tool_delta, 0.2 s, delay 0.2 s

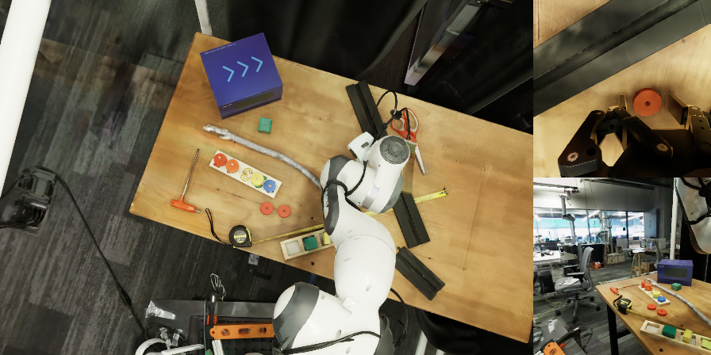R 283 1361 239, 0 100 0, -15 0 -99, 56. Camera 1374, 0 99 17, 100 0 0

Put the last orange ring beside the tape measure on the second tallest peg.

R500500500500500500465
